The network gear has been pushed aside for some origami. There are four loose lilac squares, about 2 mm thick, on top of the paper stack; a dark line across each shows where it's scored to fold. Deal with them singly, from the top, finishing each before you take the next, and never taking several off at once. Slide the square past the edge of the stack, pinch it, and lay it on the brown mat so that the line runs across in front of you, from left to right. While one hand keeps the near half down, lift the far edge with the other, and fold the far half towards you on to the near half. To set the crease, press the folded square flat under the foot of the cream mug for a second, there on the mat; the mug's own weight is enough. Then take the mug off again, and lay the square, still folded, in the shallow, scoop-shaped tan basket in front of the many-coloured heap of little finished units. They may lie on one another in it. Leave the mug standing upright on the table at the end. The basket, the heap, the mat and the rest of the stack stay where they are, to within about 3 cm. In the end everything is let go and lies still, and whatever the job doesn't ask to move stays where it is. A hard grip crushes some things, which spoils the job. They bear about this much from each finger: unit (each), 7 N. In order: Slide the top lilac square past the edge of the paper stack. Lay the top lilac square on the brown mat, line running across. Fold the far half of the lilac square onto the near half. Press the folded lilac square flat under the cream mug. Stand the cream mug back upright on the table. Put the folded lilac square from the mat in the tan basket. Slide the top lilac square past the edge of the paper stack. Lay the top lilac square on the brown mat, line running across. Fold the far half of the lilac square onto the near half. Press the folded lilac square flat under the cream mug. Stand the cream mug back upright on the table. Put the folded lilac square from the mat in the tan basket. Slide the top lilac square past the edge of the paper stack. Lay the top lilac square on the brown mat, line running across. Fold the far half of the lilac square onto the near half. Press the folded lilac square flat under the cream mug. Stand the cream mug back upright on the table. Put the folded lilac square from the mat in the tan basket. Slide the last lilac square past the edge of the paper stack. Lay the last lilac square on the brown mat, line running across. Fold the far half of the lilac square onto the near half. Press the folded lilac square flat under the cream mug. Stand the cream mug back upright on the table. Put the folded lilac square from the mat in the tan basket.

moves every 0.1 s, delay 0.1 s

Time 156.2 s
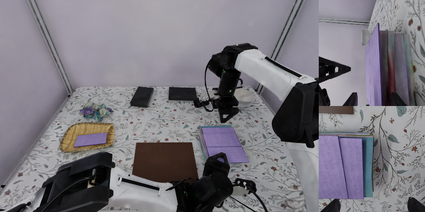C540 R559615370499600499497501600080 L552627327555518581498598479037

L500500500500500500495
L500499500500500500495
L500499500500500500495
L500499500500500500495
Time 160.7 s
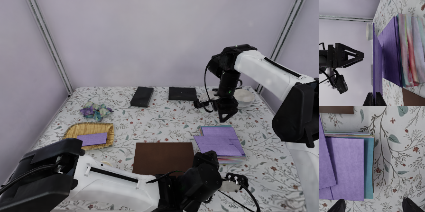C540 R559617370499600499497501600067 L541615325555521581495597478001

R482495481506510511495 L456483504496501497500
R483487492509509511495 L469483506497500495500
R477487495511509512495 L469483509497500494500
R474492493510510513495 L467484508498500494500
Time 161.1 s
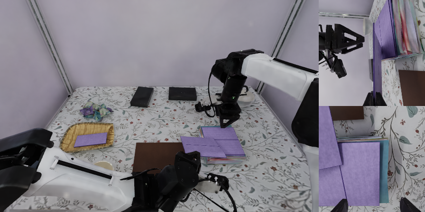C540 R558617363493600500505500600060 L528613324556524579493597475001

R472498485508511514495 L457489507497501495500
R476496491507509512495 L468485507498500495500
R475492494509509513495 L471489507496500494500
R474491495510510514495 L471496505494500494500
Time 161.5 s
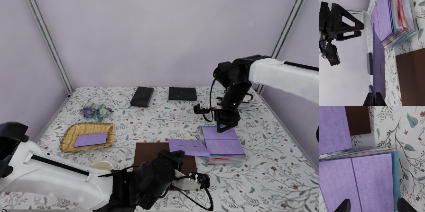C540 R554617357484598505514497599054 L517613325557526578493596473001

R473495487509512515495 L462508505492500496500
R476493492508509512495 L471504505494499496500
R474491494509510514495 L475506505493499495500
R473492494509511515495 L476510503492500494500
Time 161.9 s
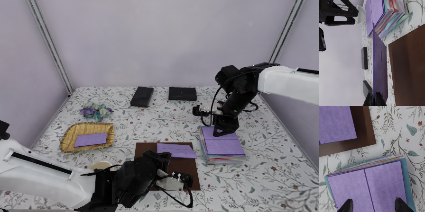C540 R550616351475596513523493597048 L506617325556531577493594467001

R473496487508512515495 L470518502490500496500
R467493482510514518495 L471521502486499496500
R463491482512516521495 L478520500483499495500
R461494480513518524495 L488519496479499495500
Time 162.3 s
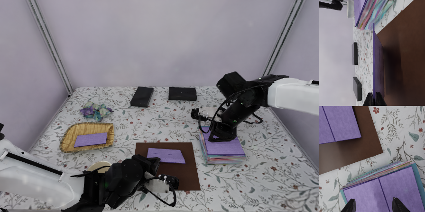C540 R544618344466592521534492593041 L497625325557538573494590458001

R460494483513520525495 L493523493475499498500
R461497487514521526495 L495525493472499500500
R462499490514522526495 L497524493470499502500
R464503493515524526495 L499517496470499501500
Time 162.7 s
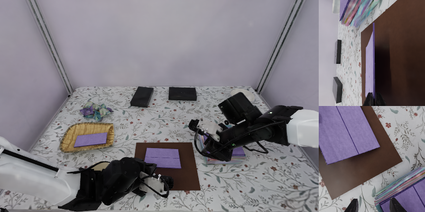C540 R536621331454582532549493587035 L494632323558551564496579439001

R465502495515525527495 L502512497470499501500
R466502502514522525495 L501510496471499501500
R469498508513520522495 L500509495474500501500
R472494514513517519495 L499508495478500502500
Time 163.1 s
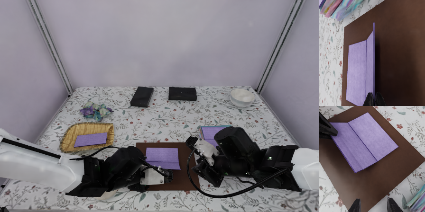C540 R528629322447572545562497578029 L495636324557565550498562421001

R477495515510514515495 L498508495483500502500
R482499513508510510495 L499505496488500502500
R485499513506508507495 L499504497492500502500
R487500511505506506495 L499502498495500502500
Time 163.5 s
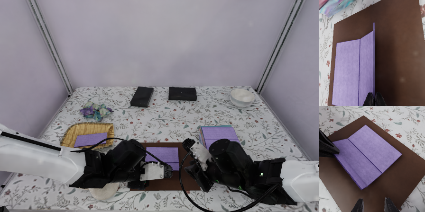C540 R522630323444563554569500572022 L494638323557571540499550413001

R488503509504505504495 L500501500496500502500
R489503508504504504495 L500500501497500502500
R489503507504503503495
R489503506504503503495
